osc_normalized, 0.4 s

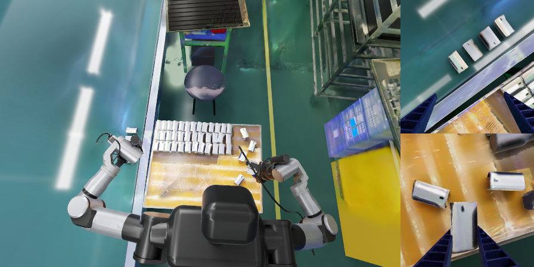R 302 -237 68, 12 38 -92, 95 -31 0, 35. L 353 443 179, 21 31 -93, 81 -58 -1, 103. Camera 68 48 1319, 34 2 -94, 4 -100 -1

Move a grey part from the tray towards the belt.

[0.002, 0.000, 0.050, 0.000, 0.000, 0.000, 0.48, -0.012, -0.021, 0.000, -0.001, -0.001, 0.045, -1.00]
